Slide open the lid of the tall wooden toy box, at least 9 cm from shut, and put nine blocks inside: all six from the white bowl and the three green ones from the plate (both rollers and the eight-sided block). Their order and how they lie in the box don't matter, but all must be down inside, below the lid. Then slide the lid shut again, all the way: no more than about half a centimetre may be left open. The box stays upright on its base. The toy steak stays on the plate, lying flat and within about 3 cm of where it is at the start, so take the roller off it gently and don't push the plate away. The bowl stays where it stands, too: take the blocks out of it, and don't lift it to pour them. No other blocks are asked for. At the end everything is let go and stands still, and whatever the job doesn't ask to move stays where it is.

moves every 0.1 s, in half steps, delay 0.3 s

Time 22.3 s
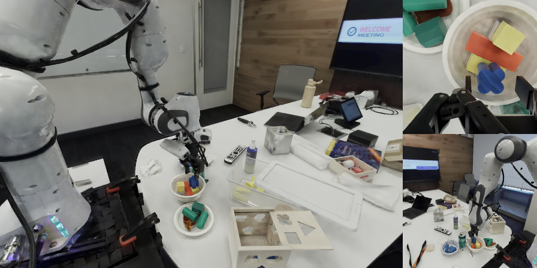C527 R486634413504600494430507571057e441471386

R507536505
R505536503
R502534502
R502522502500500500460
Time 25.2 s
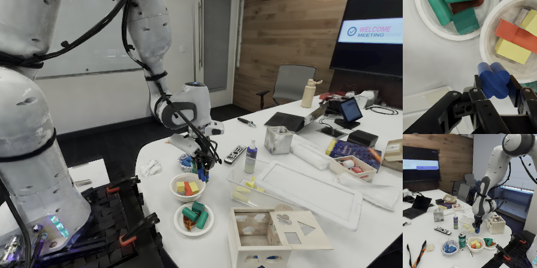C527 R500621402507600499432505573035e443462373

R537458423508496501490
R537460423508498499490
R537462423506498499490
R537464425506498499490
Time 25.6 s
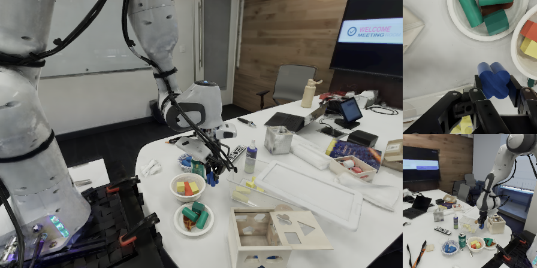C527 R508617390508600502432504573035e446460364

R537466427508498499490
R540470431508500501490
R546472430508500501490
R548474430508500501490
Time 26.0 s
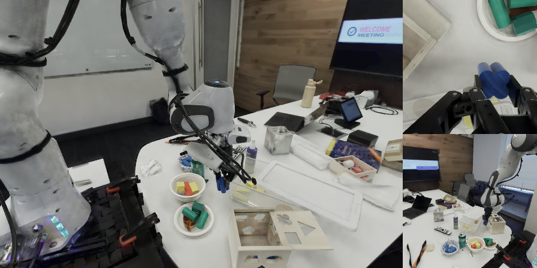C527 R516614378510599505431503573035e449459355

R548478432508498501490
R550482431506498501490
R550486433506498501490
R534490456507498503490
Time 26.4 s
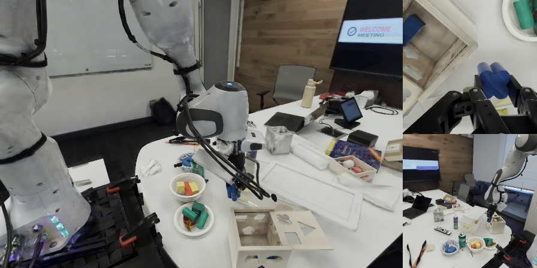C527 R524612367512599509432502573035e451458347

R531496463505498503490
R529500467
R529502467
R527502467
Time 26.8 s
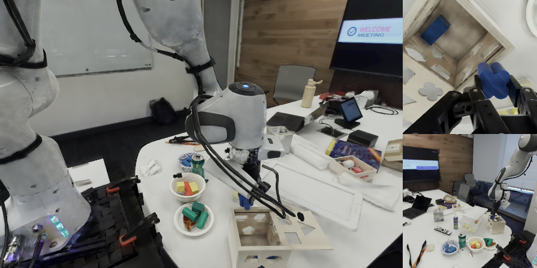C527 R530610358513599511431501573035e453459341

R524502470
R518502475
R515500479
R510500484
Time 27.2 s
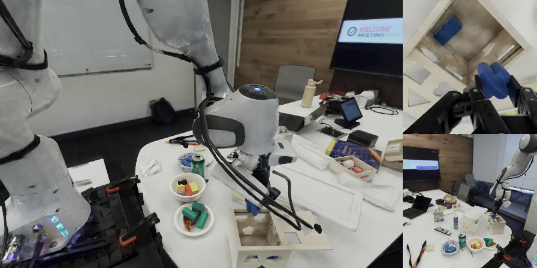C527 R535610352513598512431500573035e454460339

R510500484
R510500484
R509500482
R507500483
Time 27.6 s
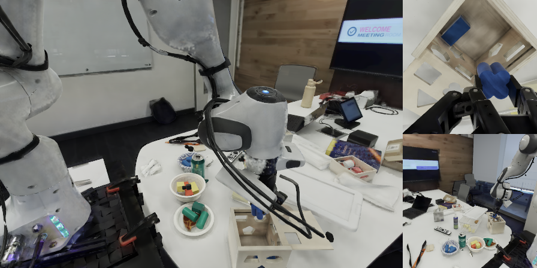C527 R538610350513598512431500573035e456461337

R504500487
R500500490
R497500492
R497500494
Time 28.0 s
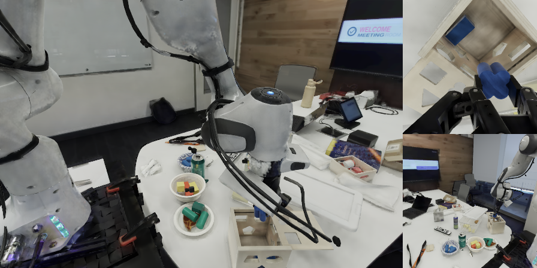C527 R539610348513598512431500573035e456461337

R495500495
R497500494
R499500494
hold
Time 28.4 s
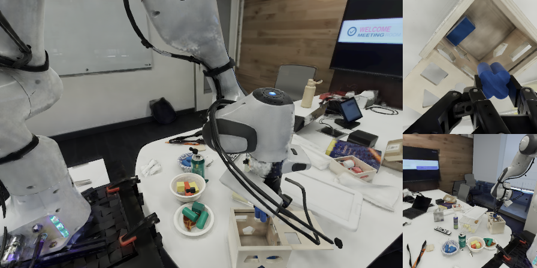C527 R539610348512598513431499573035e456461336

hold
hold
hold
hold
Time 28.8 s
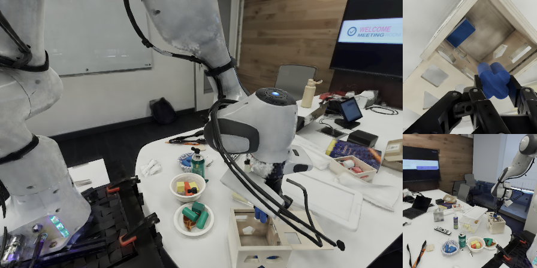C527 R539610347511599513431499572035e456461336

R493512493495500507490
R488524488488500514490
R485536482479500522490
R486542486472500527490
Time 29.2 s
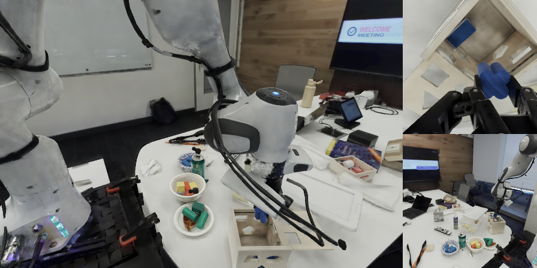C527 R539611347510599512430499571035e457462337

R488544490468500529490
R490544489466500530490
R494546487466500530490
R496546485466500530490
